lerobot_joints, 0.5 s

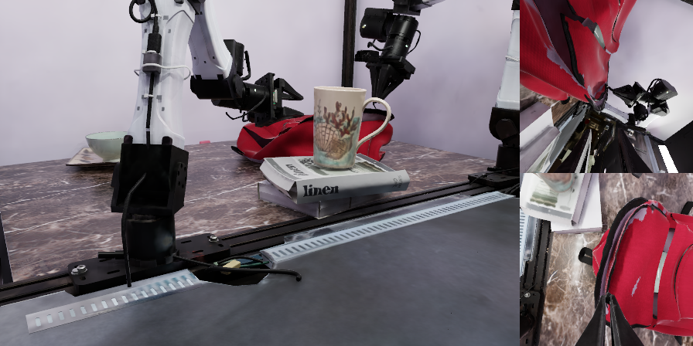R joints 24 86 75 -71 -25 -75, 243 -231 168, -4 45 -89, 99 12 1, 8. L joints -43 110 60 32 48 -98, 276 -25 157, -5 -98 -21, 38 -21 90, 36. Camera -552 563 269, 83 -49 -25, -51 -86 -1
{"right_j1.pos": 23.9, "right_j2.pos": 86.0, "right_j3.pos": 75.3, "right_j4.pos": -71.1, "right_j5.pos": -24.8, "right_j6.pos": -74.5, "right_grip.pos": 9, "left_j1.pos": -42.5, "left_j2.pos": 110.4, "left_j3.pos": 60.1, "left_j4.pos": 31.9, "left_j5.pos": 48.4, "left_j6.pos": -98.5, "left_grip.pos": 38}

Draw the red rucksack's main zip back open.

{"right_j1.pos": 23.9, "right_j2.pos": 86.6, "right_j3.pos": 74.8, "right_j4.pos": -70.0, "right_j5.pos": -24.7, "right_j6.pos": -74.7, "right_grip.pos": 0, "left_j1.pos": -44.7, "left_j2.pos": 111.5, "left_j3.pos": 60.0, "left_j4.pos": 33.0, "left_j5.pos": 47.0, "left_j6.pos": -103.0, "left_grip.pos": 39}
